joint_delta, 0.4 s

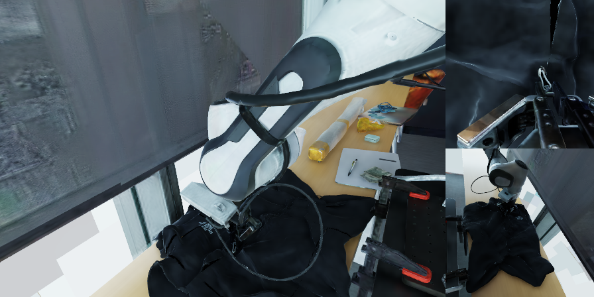R joints 49 57 -31 -97 47 142 88, 612 213 56, 2 3 -100, 99 -14 1, 15. Camera 328 571 511, 58 -70 -41, -79 -61 -9

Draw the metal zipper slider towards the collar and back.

R530541486613444423623485
